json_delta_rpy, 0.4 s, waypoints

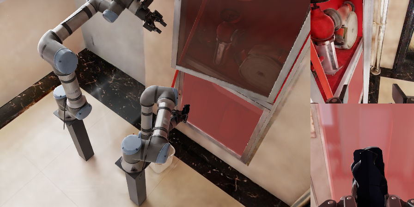R 632 -231 406, 96 0 -27, 0 -100 0, 36. L 529 -74 1182, 20 -86 -47, -97 -23 0, 66. Camera -538 -906 2253, 47 39 -79, 64 -77 0

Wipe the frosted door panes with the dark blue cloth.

{"right": {"position": {"x": 0.0, "y": 0.0, "z": -32.8}, "rotation": {"roll": 0.0, "pitch": 0.1, "yaw": 0.0}, "grip": 0.00}, "left": {"position": {"x": -0.3, "y": -0.3, "z": -0.4}, "rotation": {"roll": 0.0, "pitch": -0.2, "yaw": 0.2}, "grip": 0.75}}
